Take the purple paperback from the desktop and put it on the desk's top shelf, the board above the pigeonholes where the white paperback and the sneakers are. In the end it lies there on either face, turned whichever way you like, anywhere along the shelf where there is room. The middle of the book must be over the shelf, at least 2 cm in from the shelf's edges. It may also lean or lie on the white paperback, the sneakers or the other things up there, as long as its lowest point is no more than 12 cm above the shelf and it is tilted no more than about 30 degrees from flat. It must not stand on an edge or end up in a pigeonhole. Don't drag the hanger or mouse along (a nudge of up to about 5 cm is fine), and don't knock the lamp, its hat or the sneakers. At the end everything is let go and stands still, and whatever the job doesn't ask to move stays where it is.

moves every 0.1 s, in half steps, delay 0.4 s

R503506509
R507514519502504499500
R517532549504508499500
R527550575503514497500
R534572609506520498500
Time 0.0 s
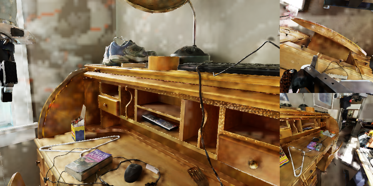C511 R406536369506597478416517552086e327443295

R543586633506522498500
R551598654506526498500
R556606665506528500500
R557606666506530500500
R556606665506530500500
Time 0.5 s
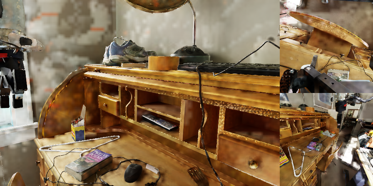C511 R410544378508598480420518557086e333443302

R559606666506530500500
R560606670508530497500
R562604667508528497500
R560604663508528497500
R557594647506526498500
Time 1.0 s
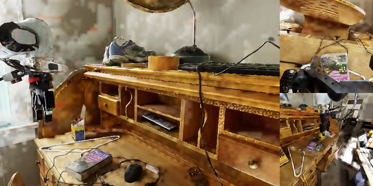C511 R419562405508598483431517570086e351447325

R554586634505522496500
R544564605503518497500
R535544579503514497500
R526522548501508497500
R518508526
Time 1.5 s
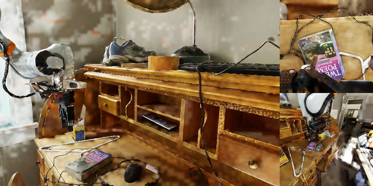C511 R428582434507599487444514582086e367463348

R513500512
R508496506
R505498502
hold
hold
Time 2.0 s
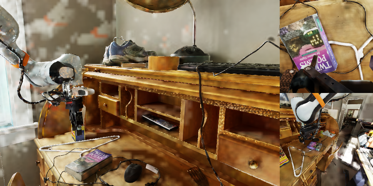C511 R432588443507599489448513584086e371472356

hold
hold
hold
hold
hold
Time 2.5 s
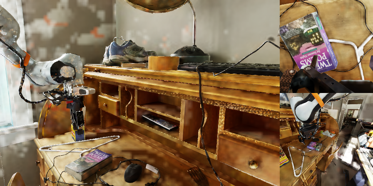C511 R433588444507599488449514585086e371472356

hold
R499504498
R501508497500498500500
R504520499500494500490
R506528498500490500490
R510542499502484499475
R515550501502478499483
R518556502504476499465
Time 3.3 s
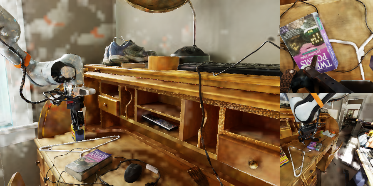C511 R433589443507599487449515585083e372473357

R520558501504474499475
R522558501504476499467
R520556501504478499477
R518558504504482499476
R515560505505484496485
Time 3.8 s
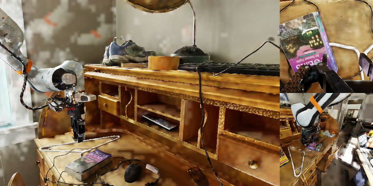C511 R433596443507599487443515581051e373476359

R513558508505488496490
R512554509506490498500
R511544507504492499500
R513536508504492499500
R513528508505492496500
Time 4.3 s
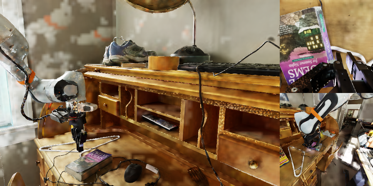C511 R434607442508599487436515576012e376481361

R513524508505492496500
R511518507505494496500
R511514507506494498500
R510514505504494499500
R508516506504494499500
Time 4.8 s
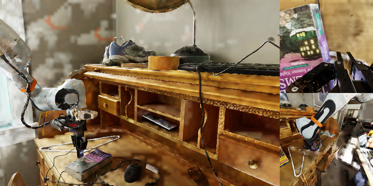C511 R435615442508599487435515575010e377485363

R508516506504494499500
R508516506504494499500
R508514504504494499500
R508514504504494499500
R508514504504494499500
R508514504504496499500
R508514504504496499500
R508514504
R508514499
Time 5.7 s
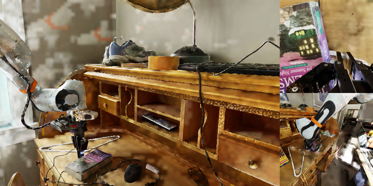C511 R435615442508599488434515574010e377486363

R511514496
R513514489504496499515
R515514482504496499515
R515516476504496499527
R511518473504496499518
R508518469502496499528
R507520466502496499523
R502520470502496499523
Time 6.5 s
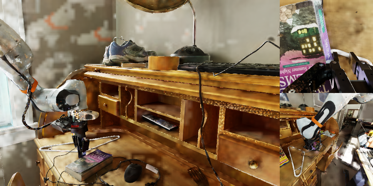C511 R437615441509599488434515574026e378486363

R498518475502496499514
R491516480502496499506
R488514485
R488514483
R488514483
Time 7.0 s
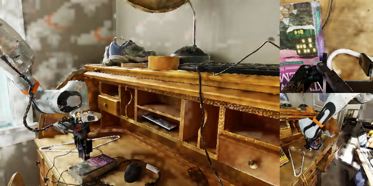C511 R440616438509599488435515574063e379486362

R488514483
R488514483
R488514483
R488514483
R488510483
R488506483
R488484483
R488460483
R495430485
R504400488504496501500
R530398489507494502500
R554408489510492503500
R586438497517492505500
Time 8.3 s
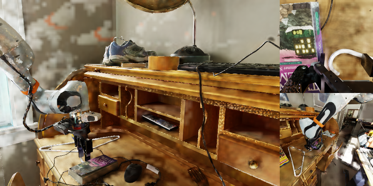C511 R441614439510599489434515574063e379484361

R611466507522490507500
R623486518524490506491
R627502529525490506491
R606526536523490505490
R586542539520492503500
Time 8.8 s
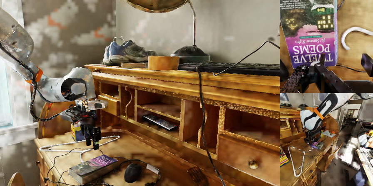C511 R452601438512599494433512573063e381481357

R553560534516494503500
R526570531514496504500
R502564518510496503500
R486552507510496503500
R474528492506498504500
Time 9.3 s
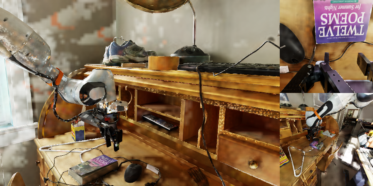C511 R474604439511599505429504570050e391491354

R461510480505500507500
R451498469501502508500
R441492459498502511500
R430488453495504515500
R421486445492506518500
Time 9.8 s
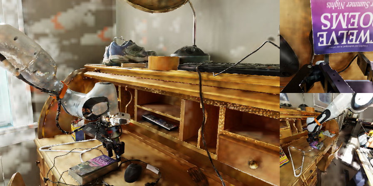C511 R473616438510599506428503570050e394498356

R418486442490508519500
R415486439488508519500
R416486443488508519500
R419486446490508519500
R429486455491508516500
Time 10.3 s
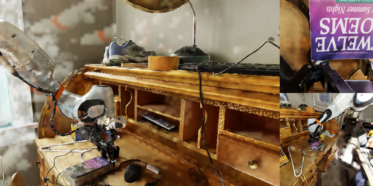C511 R467618433505600502429502570050e393495355

R436486463492506513500
R448486472495504510500
R457486479499504509500
R462486484498504507500
R466486487500504506500
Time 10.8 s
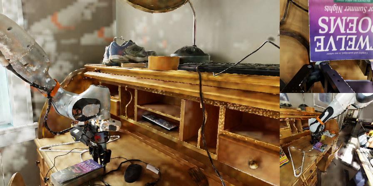C511 R458618426497600495431502572050e391490354

R467486486500504506500
R468486488500504506500
R473486489500502506500
R480488492
R490492495
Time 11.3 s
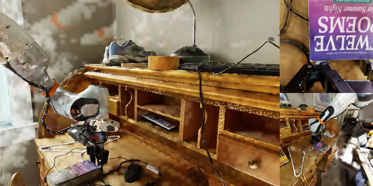C511 R456618425496600494431502573050e390488353

R499496496
hold
R504504501
R504504501
R503504503
